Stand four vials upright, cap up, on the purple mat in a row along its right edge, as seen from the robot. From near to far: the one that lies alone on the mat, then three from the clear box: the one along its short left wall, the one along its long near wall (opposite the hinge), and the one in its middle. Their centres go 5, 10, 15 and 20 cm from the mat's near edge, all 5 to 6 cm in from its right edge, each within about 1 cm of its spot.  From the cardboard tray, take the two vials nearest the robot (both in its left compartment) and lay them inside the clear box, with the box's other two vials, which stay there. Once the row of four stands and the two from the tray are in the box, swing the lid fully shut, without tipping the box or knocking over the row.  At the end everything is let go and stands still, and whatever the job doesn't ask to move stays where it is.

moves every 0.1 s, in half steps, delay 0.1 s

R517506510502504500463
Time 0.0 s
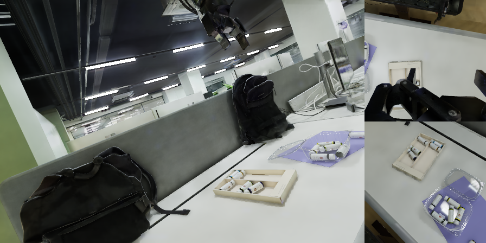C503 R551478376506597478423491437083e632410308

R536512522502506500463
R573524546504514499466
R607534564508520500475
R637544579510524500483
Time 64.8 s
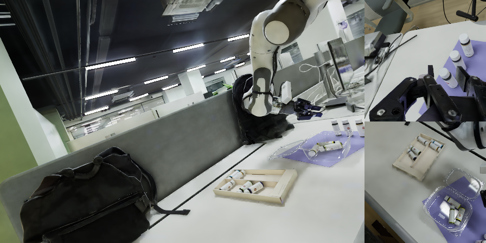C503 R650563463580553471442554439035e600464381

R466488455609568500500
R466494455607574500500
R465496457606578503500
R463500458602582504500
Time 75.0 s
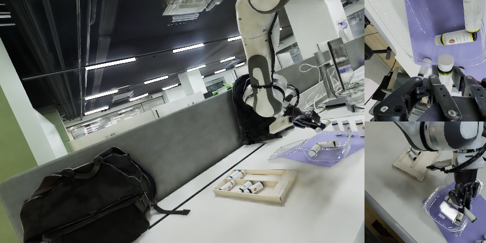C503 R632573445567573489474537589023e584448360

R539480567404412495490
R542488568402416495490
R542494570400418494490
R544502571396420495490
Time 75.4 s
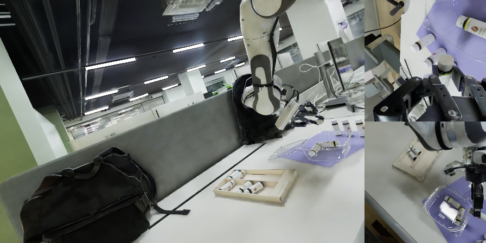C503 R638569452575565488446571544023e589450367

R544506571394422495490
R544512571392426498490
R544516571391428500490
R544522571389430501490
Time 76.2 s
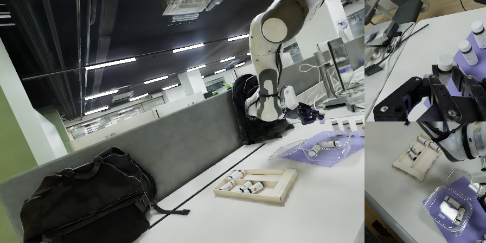C503 R653569468587548486459552425023e598465381

R526556547395444518490
R513562534425462514490
R504566524453476510490
R498560517477488506490
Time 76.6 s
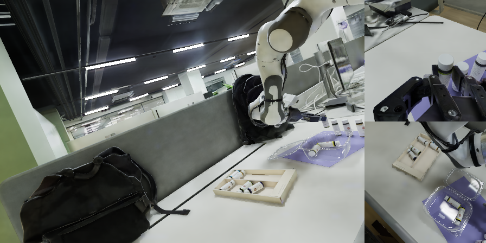C503 R657575473587547485479509403023e603473386

R497552513486492503490
R497542513491494504490
R499532511493496504490
R499526511495498505490
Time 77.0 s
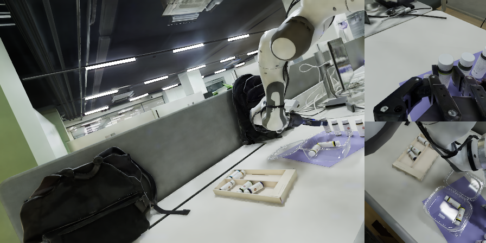C503 R657581473588546486482503402023e604478387

R500522510495498505490
R500518508495498505490
R500518508495498505490
R499516506495498505490
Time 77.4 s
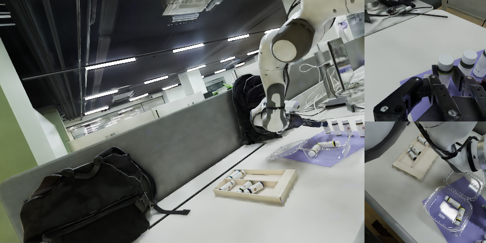C503 R657582474588546486483503402023e604480387

R499516506495498505490
R499516506495498505490
R501514506495500503490
R501510506
R501504504
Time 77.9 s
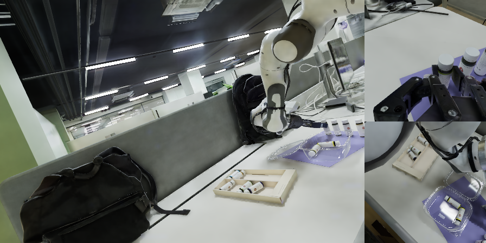C503 R657584474587547485483501401023e605481388

hold
hold
R498498499
hold
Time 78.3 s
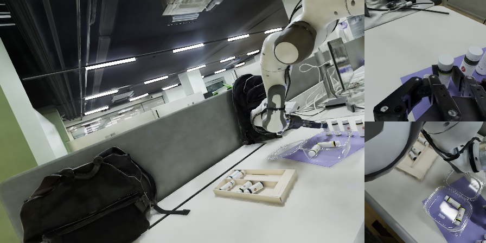C503 R657585475587547485483500402023e606482388

hold
hold
R500498498500500500523
R500500498500500500523
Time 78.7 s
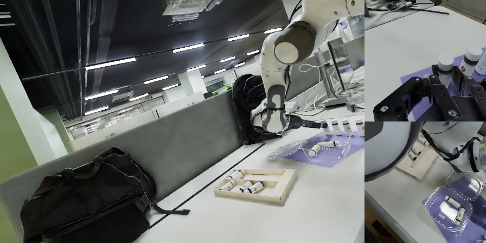C503 R657584475587547485483500402023e606482388

R500500498500500500523
R500500498500498500516
R500500498500498500508
hold
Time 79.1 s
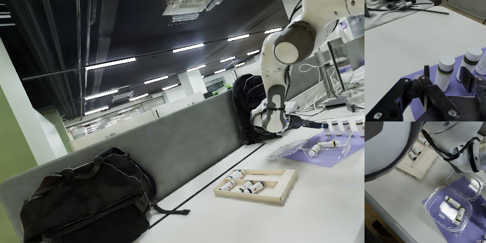C503 R657584475587547485483500402046e606482388

hold
hold
hold
hold
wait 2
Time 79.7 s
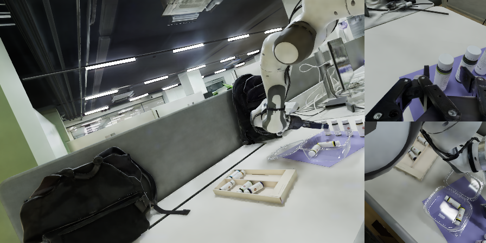C503 R657585474587547485483500401046e605482388

R493478504
R487458505
R473440500
R462428495
R429442470500500508500
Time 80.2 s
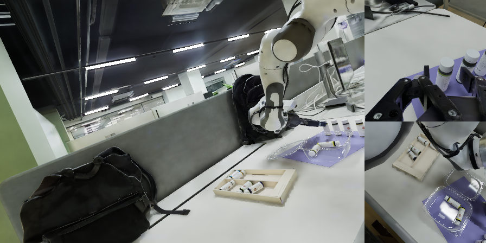C503 R655580476587547487484501401046e604479387

R398458445497500513500
R365476420496498526500
R342490403497496538500
R334496395499494548500
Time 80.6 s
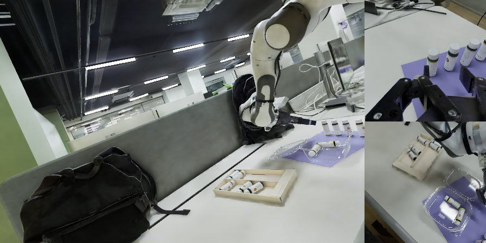C503 R640575472585552490489499401046e600469383

R335496392500494551500
R339494391503494553500
R341494391503494555500
R342494393503494553500
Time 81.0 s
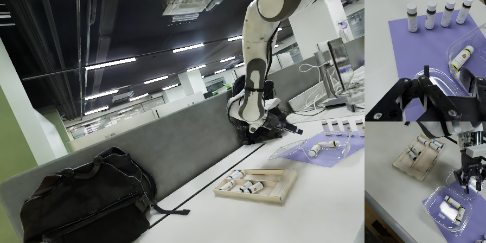C503 R613575460571570496497496400046e597453375

R344494394503494553500
R343496399502492551500
R344496403504492550500
R345496406504492550500
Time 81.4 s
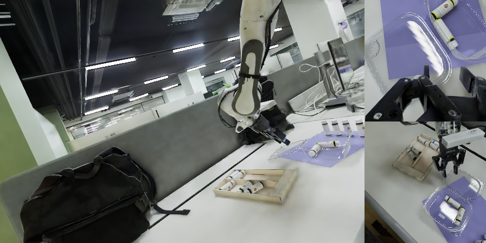C503 R588576445551586501507497400046e599441366

R346496408506492548500
R346496410506492548500
R345498415505492546500
R345498417505494546500
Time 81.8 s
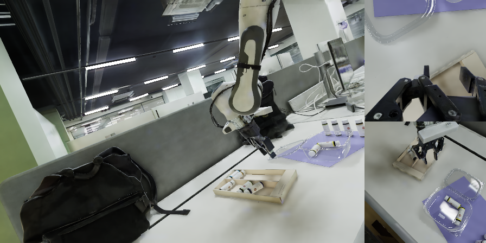C503 R563578431528596508517503402046e599434360

R345500421507494544500
R359500430505496538500
R372500439506496533500
R406498461504500526500
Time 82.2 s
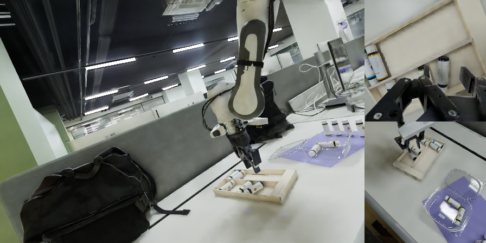C503 R539579418506599512524510404046e597433356

R435500479502504518500
R465500498500508510500
R482500511499510506500
R489500515499510504500
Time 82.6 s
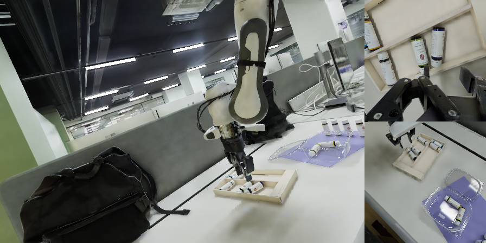C503 R529579412498599514527514405046e595433355

R492500516499510504500
R492500516499510504500
R492500516499510504500
R494502516499508502500
